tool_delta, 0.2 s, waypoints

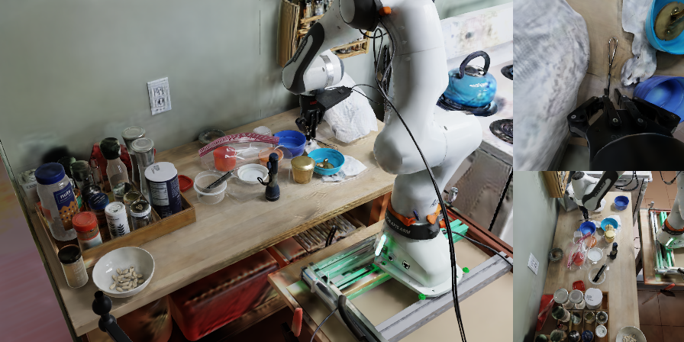R 187 898 1403, 4 100 -3, -69 1 -72, 20. Camera 915, 0 60 80, 100 0 0

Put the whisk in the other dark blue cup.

R490500507499498501501
